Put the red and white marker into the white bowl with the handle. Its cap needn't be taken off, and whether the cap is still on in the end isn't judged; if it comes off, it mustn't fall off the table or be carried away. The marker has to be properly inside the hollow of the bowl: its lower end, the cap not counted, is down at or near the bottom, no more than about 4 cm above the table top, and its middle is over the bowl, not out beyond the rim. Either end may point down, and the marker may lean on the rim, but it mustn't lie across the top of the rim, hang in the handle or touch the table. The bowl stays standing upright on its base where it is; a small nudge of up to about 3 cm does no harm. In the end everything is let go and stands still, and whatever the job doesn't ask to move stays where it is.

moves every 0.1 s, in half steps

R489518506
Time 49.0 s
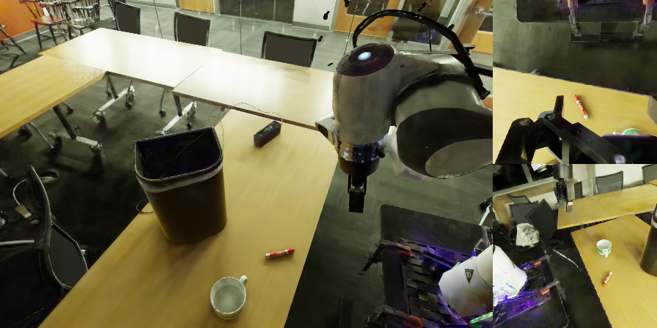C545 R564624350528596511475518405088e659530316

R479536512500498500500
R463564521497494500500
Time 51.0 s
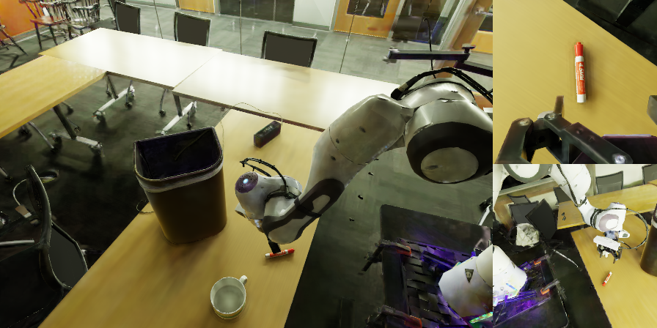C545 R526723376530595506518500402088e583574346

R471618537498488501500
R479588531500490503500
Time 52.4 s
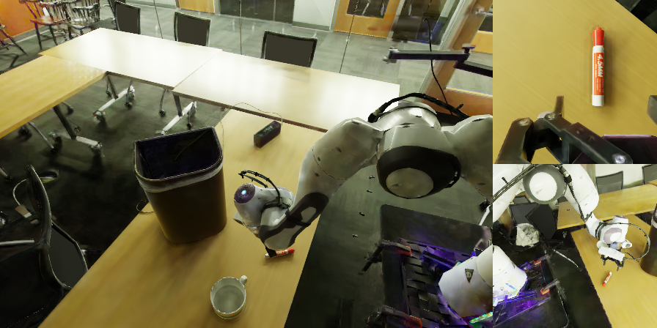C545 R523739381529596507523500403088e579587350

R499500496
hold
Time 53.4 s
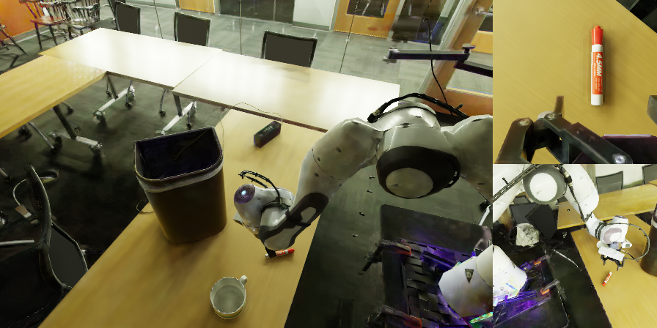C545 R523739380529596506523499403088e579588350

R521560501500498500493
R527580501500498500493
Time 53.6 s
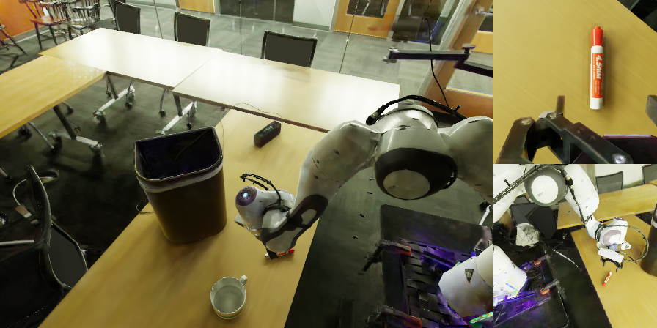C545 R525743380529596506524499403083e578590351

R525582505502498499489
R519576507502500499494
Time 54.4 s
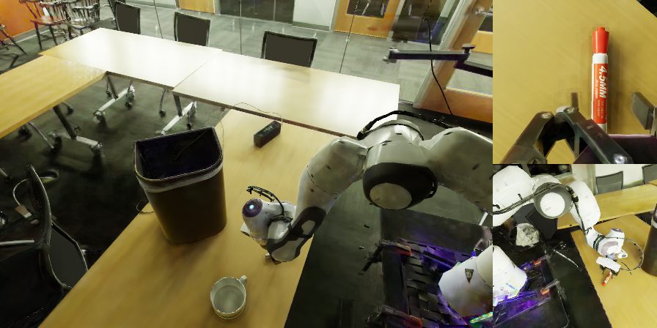C545 R529757380529596505524498403058e577600353

R501510510504500499490
R501508510504500499494
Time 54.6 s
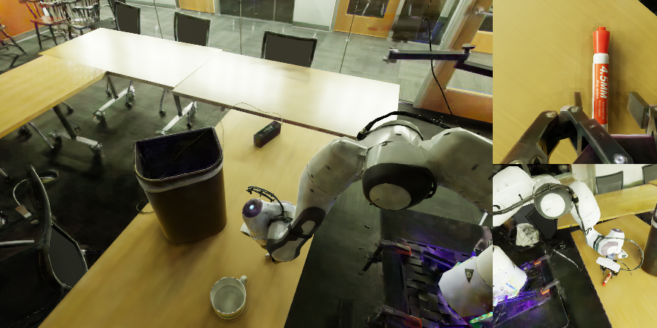C545 R529757380529596505524498403052e577600353

R501508510504500499490
R501508510504500499493
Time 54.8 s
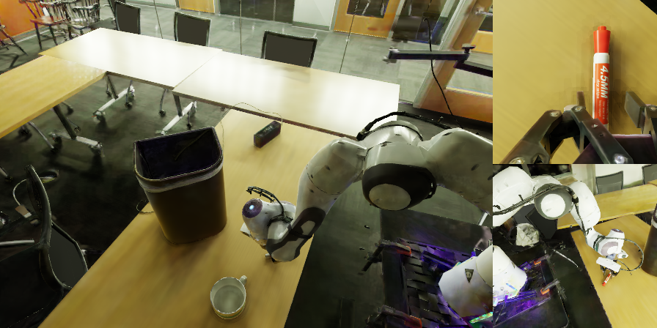C545 R529757380529596505524498403046e577600353

R502506509504500499490
R502504509504500499494
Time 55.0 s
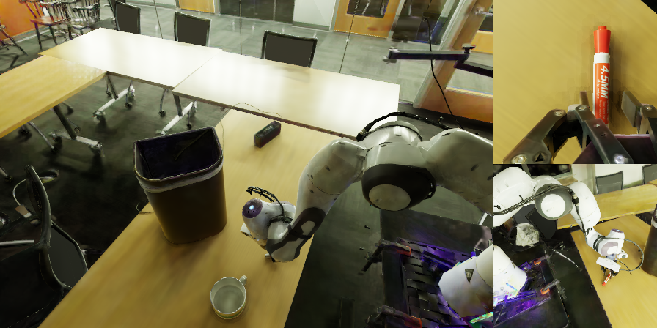C545 R529758380529596505524498403040e577600353

R502504509504500499491
R501504507503500500495
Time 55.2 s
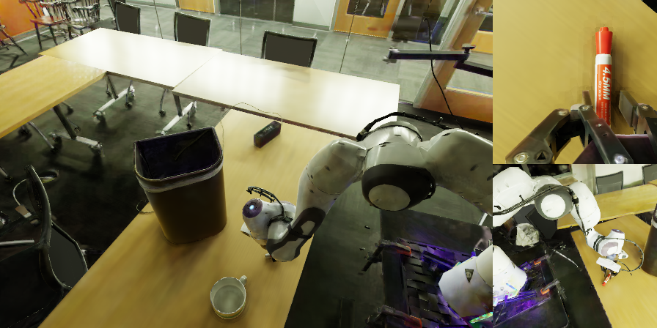C545 R529758380529596505524498403034e577601353

R499502506503500500493
hold
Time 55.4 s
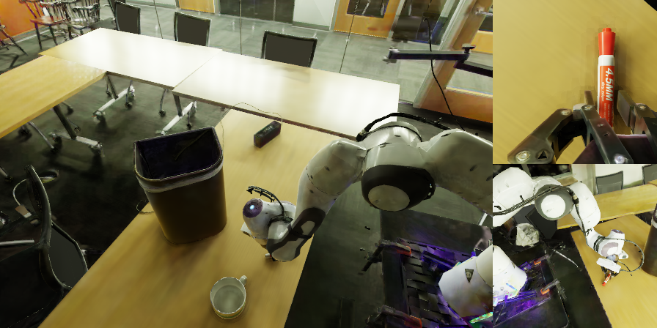C545 R529758381529596506524499403031e577601353

R499500498503500500468
R499500498503500500471
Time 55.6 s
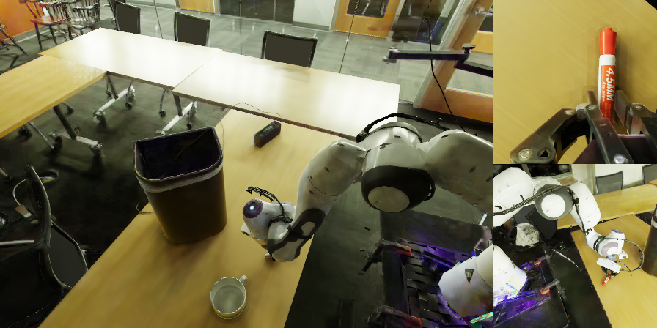C545 R529758381529596507524499403021e577601352

R500500497500500500474
R502498499500500500483
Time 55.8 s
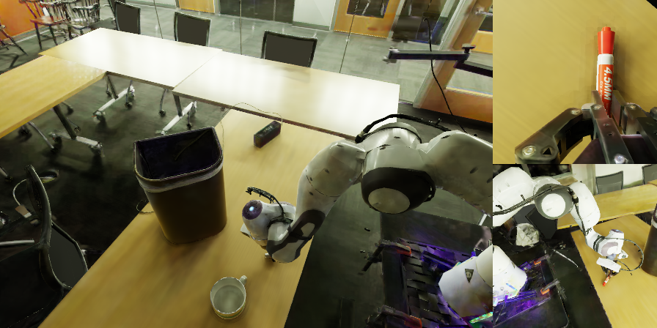C545 R529758381529596507525500403017e576601352

R503500500500502500483
R503500500500502500483
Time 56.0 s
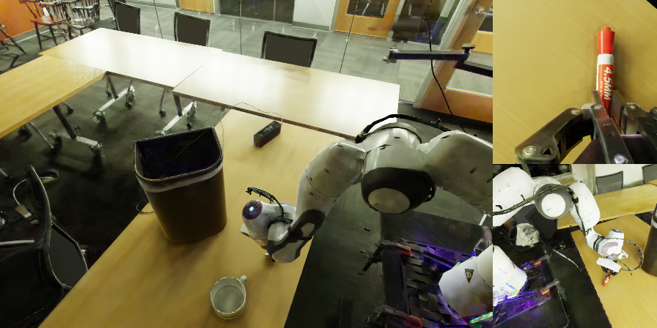C545 R529758381529596507524500403017e576601352

hold
hold
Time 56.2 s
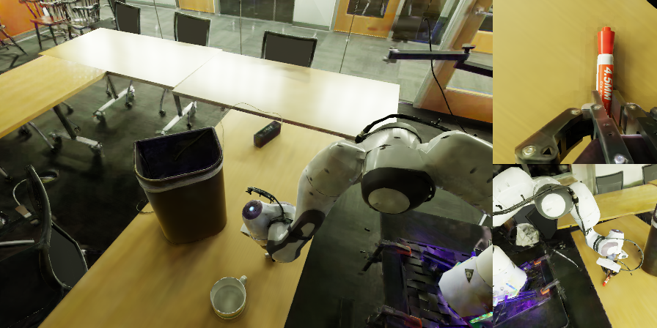C545 R529758381529596507524500403017e576601352

R502490499
R502482499
R499460496
R498438494497498503490
R490406485495496509490
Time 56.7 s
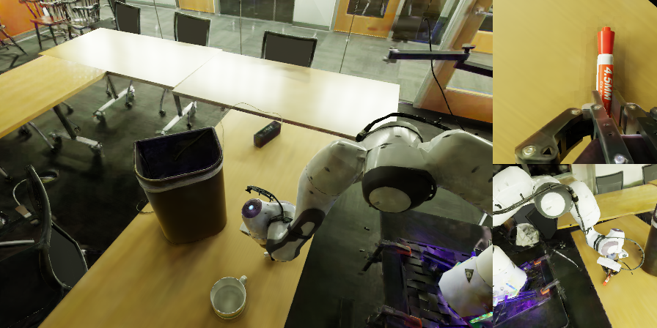C545 R528756382527596508524501403017e577599352

R488380473492494512490
R476362452487488522490
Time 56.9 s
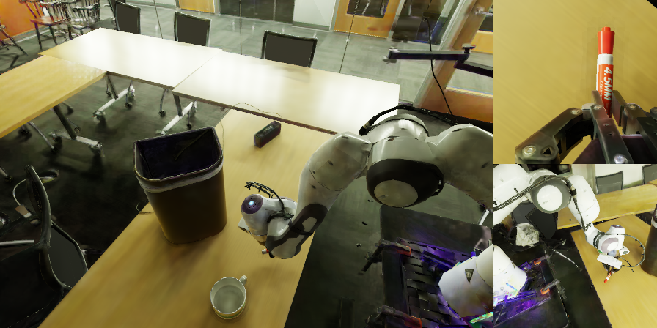C545 R524749381524597508525502403017e578593351

R467350436482484528490
R456358417477480535490
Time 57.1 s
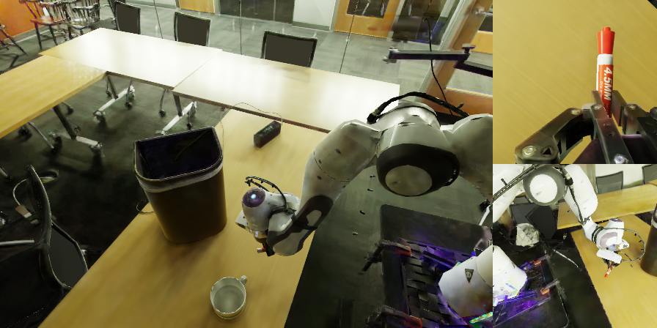C545 R519740377516599505528501404017e580586352

R452368408475478539490
R444388398475476542490
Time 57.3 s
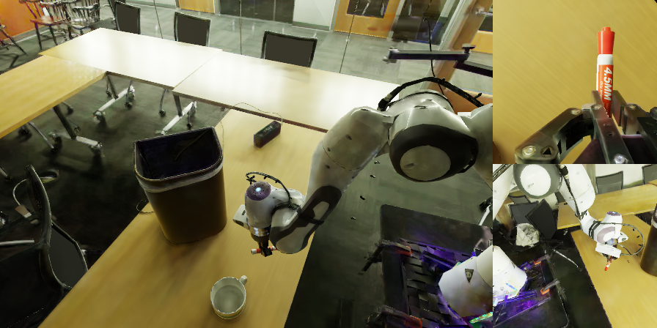C545 R513732370505600501532499405017e584579353

R437404393475474545490
R429422390475474545490
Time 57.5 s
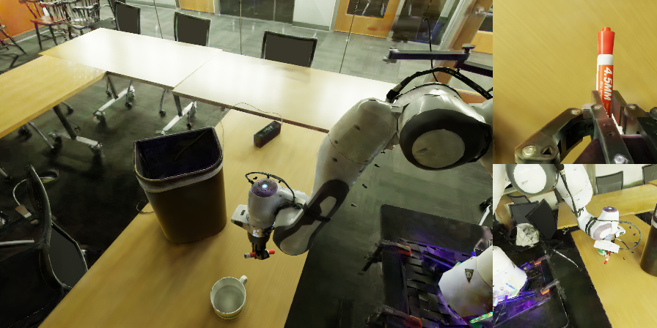C545 R507726362493600495538498408017e586575355

R422436388475476545490
R416450390476478543490
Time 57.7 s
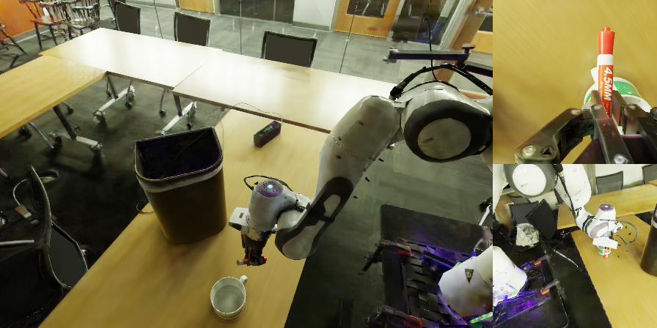C545 R500721354482598489544498410017e588575357

R409460391478478542490
R410476395480480538490
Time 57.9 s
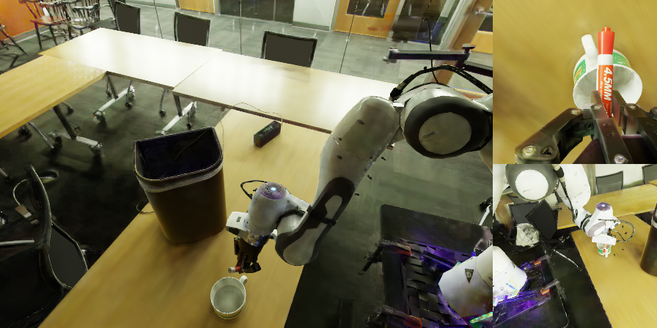C545 R493718345473595483548498412016e588576359

R411488402481482534490
R416496421485486528490
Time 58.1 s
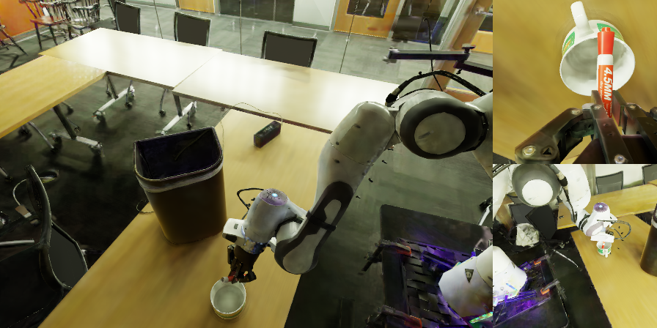C545 R488717337467592478552498414016e587579360

R421500436488488523490
R434500456491492518490
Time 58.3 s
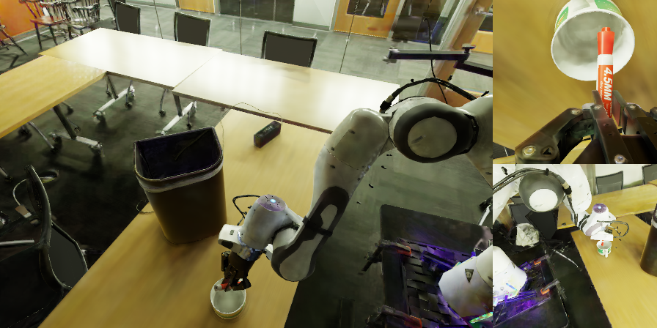C545 R483718332463589475554498416016e586583360

R446500470494494515490
R462498485498494510490
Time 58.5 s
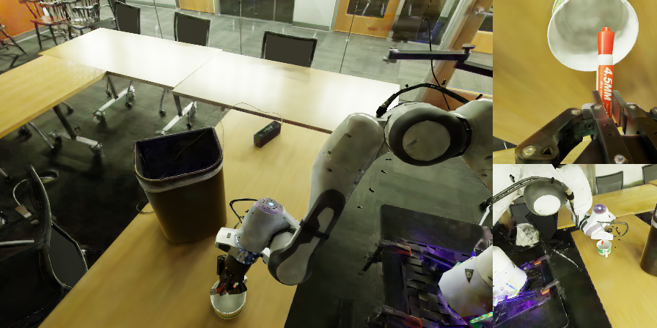C545 R480718330461588473554498416016e585586361

R474498493498494507490
R482496497499494506490
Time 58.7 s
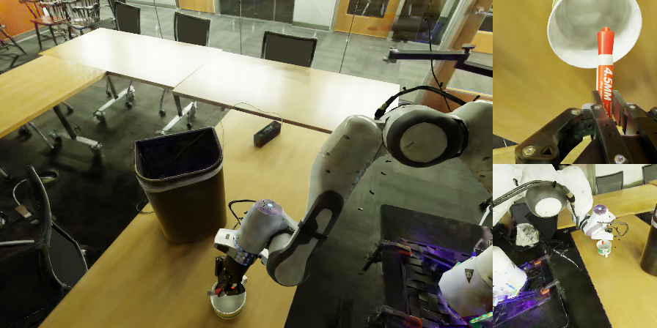C545 R479718329460587472554498416016e584587361

R486494499501496504490
R489494499501496504490
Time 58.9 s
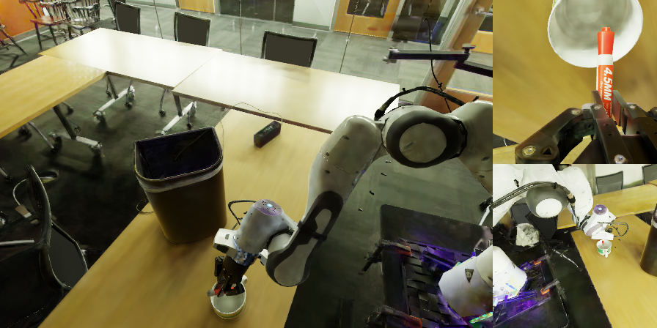C545 R478718329460587472554499416016e584587361

R489492499
R492494499
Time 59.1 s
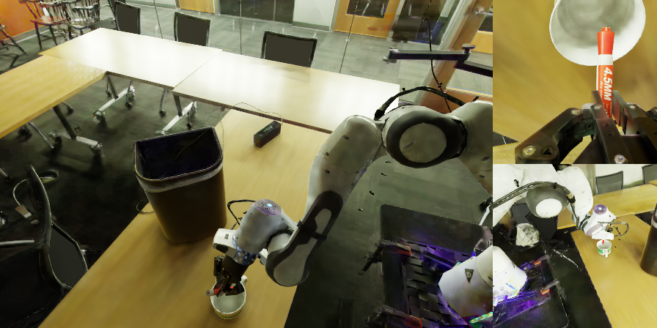C545 R478718329459587472555500417016e584587361

R494496499
hold
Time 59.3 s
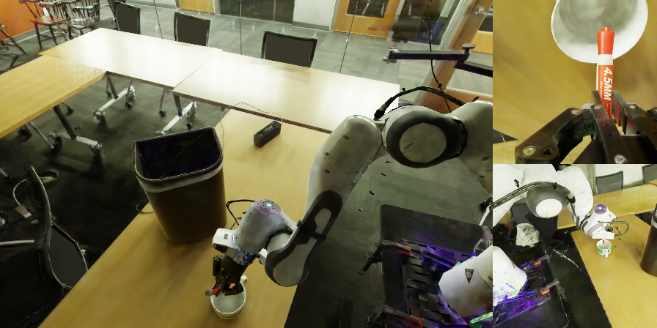C545 R477717329459587472556500417016e584587361

hold
hold
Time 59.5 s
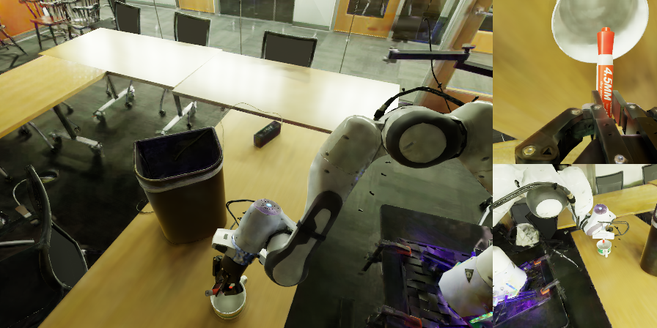C545 R477717329459587472556500417016e584587361

hold
hold
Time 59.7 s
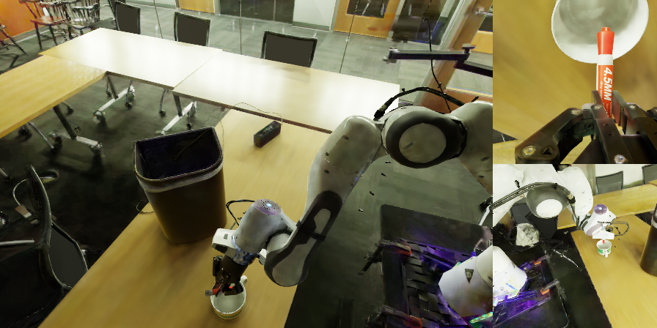C545 R477717329459587472556500417016e584587361

hold
R504522505
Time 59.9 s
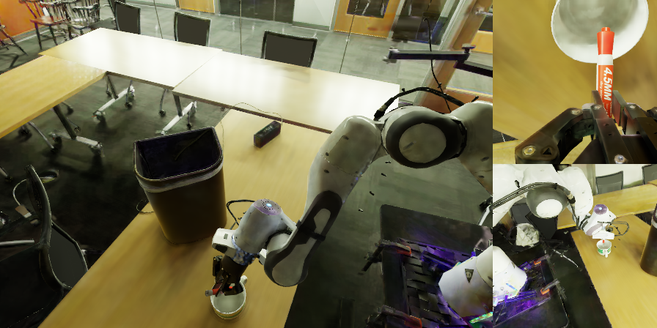C545 R477718329459587472556500417016e584588361

R508546506497500503490
R510574509497500505490
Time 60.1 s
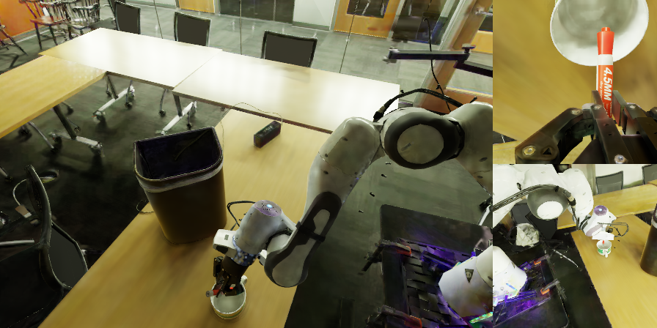C545 R478720329458586472556500417016e584590361

R512594514495500507490
R507582512495500507490
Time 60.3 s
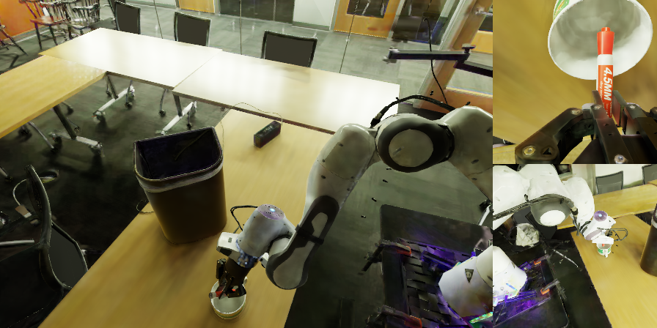C545 R479726330457586471555499417016e584595363

R503576510497500505490
R499566508498498507490
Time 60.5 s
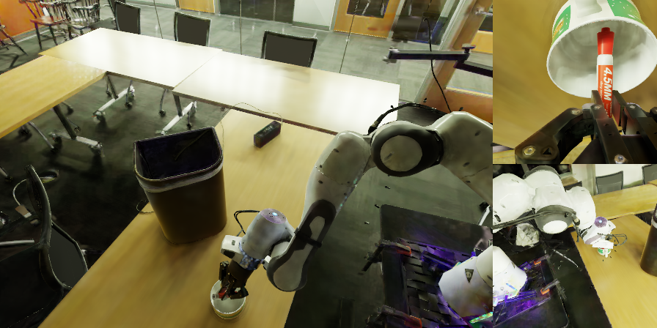C545 R481733331457585470555499416016e584600365

R495554504
R494544502
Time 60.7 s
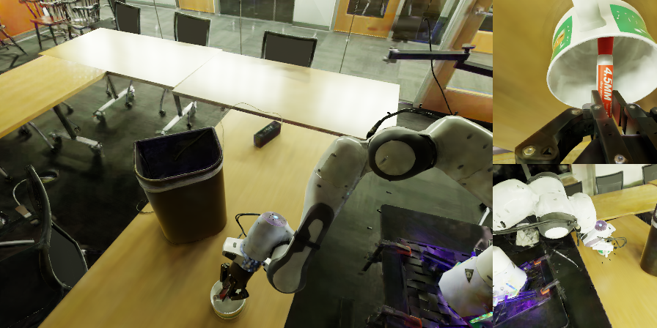C545 R481737332456584470555499416016e584604366

R493532501
R493522498
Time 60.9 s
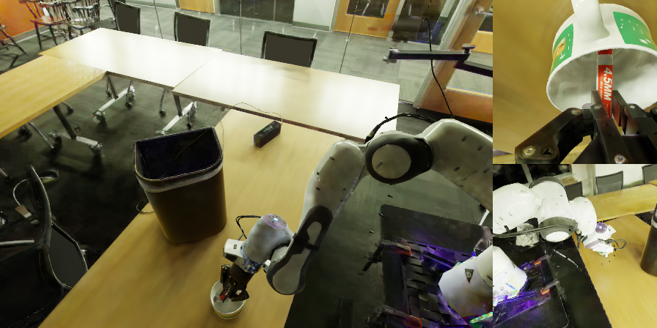C545 R481739332455584470555499416016e584607366

R493514498
R496508498
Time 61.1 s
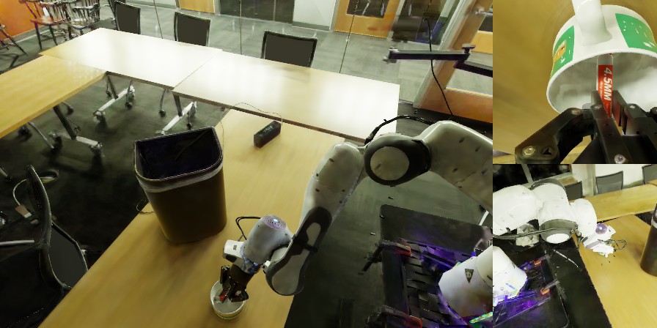C545 R480741332455584469555499416016e583609366

R496504498501496502522
R499504498501496502522
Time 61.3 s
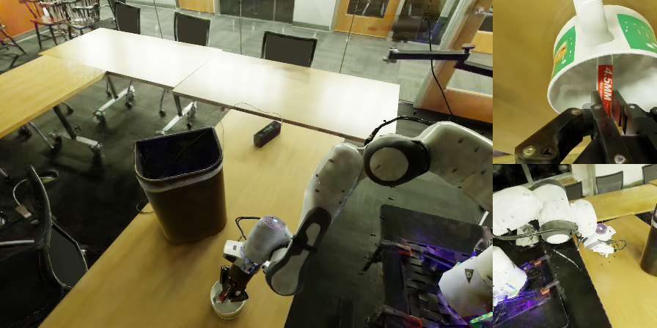C545 R480741332455584469555499416021e583609366

R503484500501496502522
R507466502503496500512
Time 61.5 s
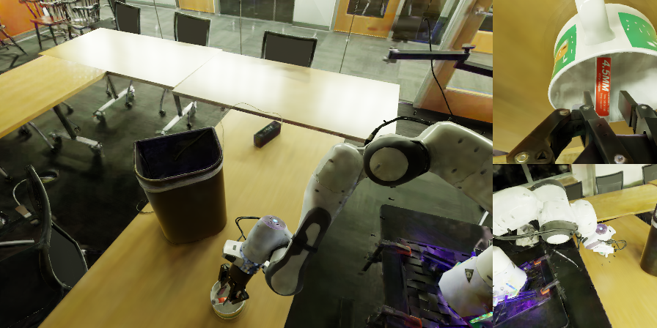C545 R479740332454584469555499416037e584609366

R512438505
R522412508
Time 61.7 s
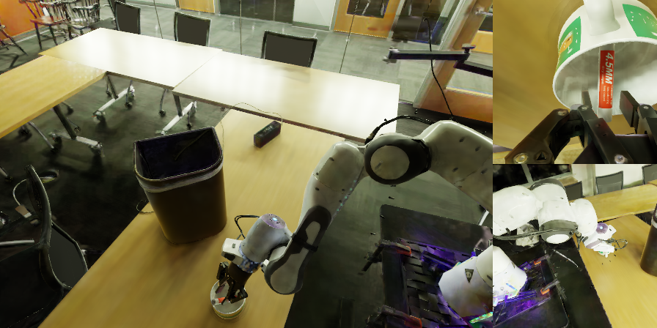C545 R478738333453583470555500416038e584607366

R529392507
R538384505502496496500
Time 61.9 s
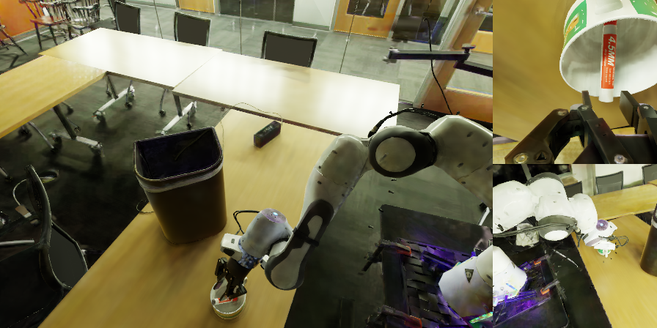C545 R477731333452582470555501416038e585602367

R542394504502498493500
R547410500501498492500
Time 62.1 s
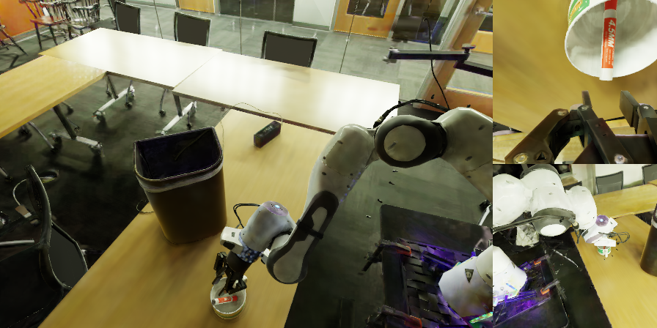C545 R477723334451582470555502416038e587597368

R546442496501498489500
R543468495501498489500
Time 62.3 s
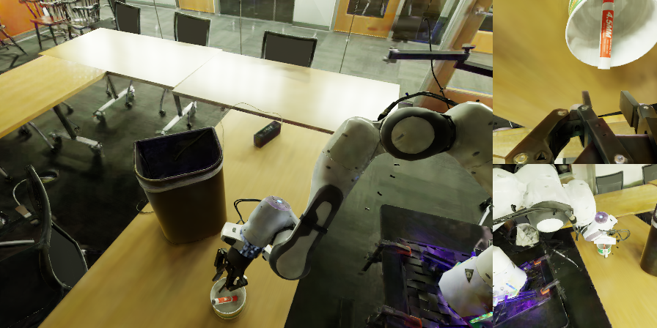C545 R478718334451582470555502416038e588593369

R540486495501498489500
R536494493501498489500
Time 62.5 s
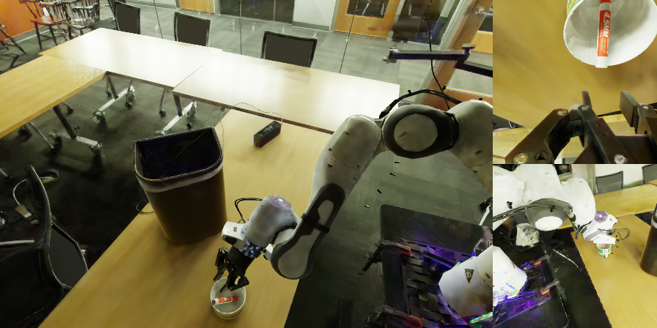C545 R479718334451582470555502417038e589591369

R533496496501498489500
R530494498501498489500
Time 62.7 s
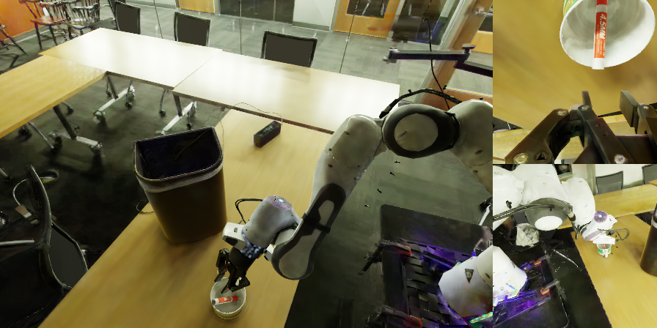C545 R480718333452582469555501417038e589591369

R526494499501498492500
R519494505502500493500
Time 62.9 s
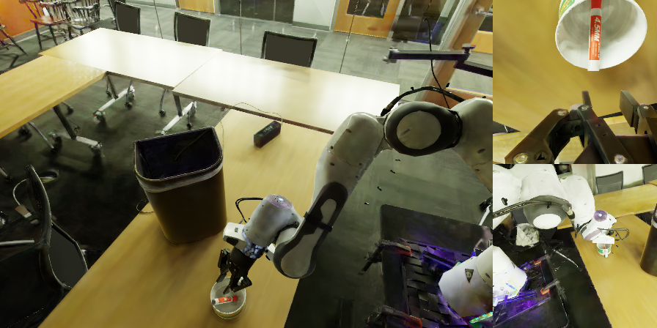C545 R482717333454583469556500417038e589589369

R512496505
R505500503
